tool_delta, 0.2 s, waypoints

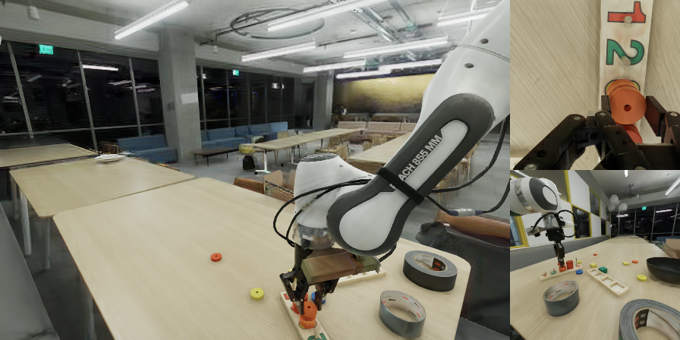R 115 439 464, 0 100 0, -96 0 -26, 36. Camera 500, 0 25 97, 100 2 0

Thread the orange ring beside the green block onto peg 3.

R498501498500500500465
